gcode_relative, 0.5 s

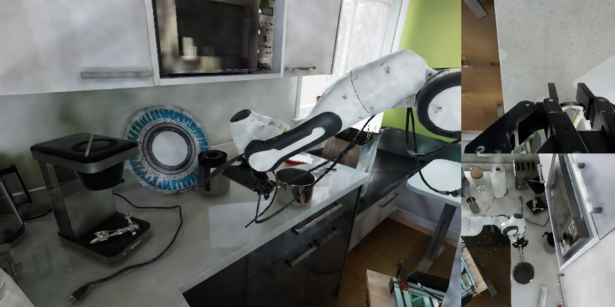R 547 -215 95, -15 -33 -93, 92 -40 -1, 28. Camera 323 539 561, 40 -84 -36, -90 -43 0

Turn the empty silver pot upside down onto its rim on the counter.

G91 G1 X-6.1 Y-14.4 Z68.2 A-2.9 B1.3 C0.2 S0.4
